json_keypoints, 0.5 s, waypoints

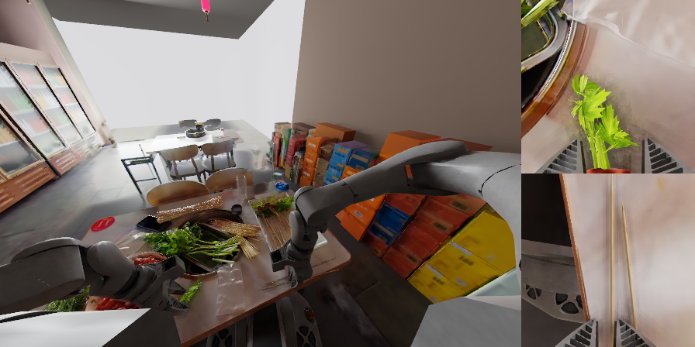R 146 -109 14, 0 -1 -100, 98 18 -1, 14. L 94 286 29, 15 -23 -96, -83 -55 0, 49. Base. Camera -120 26 664, 86 -3 -51, -3 -100 0
{"right": {"points": [146.4, -107.6, 134.5, 129.4, -111.6, 14.5, 162.4, -105.5, 14.4]}, "left": {"points": [76.2, 313.1, 144.7, 64.9, 266.5, 29.4, 122.7, 304.7, 29.1]}, "base": [0.0, 0.0, 0.000]}

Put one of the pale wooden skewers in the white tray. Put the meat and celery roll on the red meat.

{"right": {"points": [146.7, -106.7, 134.7, 128.9, -110.6, 14.8, 163.3, -104.3, 14.6]}, "left": {"points": [79.9, 310.0, 137.1, 68.4, 262.7, 21.9, 127.3, 301.4, 21.6]}, "base": [-0.1, 0.0, 0.001]}
